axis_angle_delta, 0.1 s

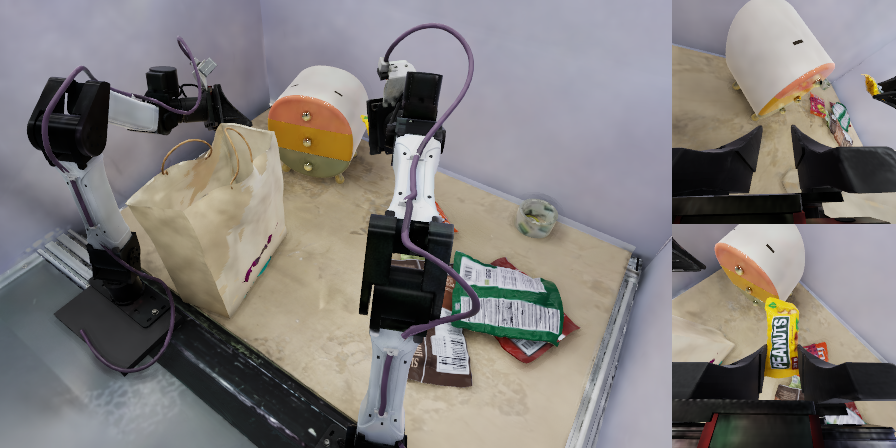R 475 -16 279, 58 69 -44, 76 -65 -1, 45. L 445 359 188, 86 -48 -19, -30 -77 56, 44. Camera -184 -364 819, 56 39 -73, 58 -82 0

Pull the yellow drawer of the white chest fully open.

right rotation: 0.56 -0.15 -0.81 0.1; gripper: 3.5
left position: -2.7 -2.9 -0.1; rotation: -0.82 0.47 0.33 27.1; gripper: 4.4
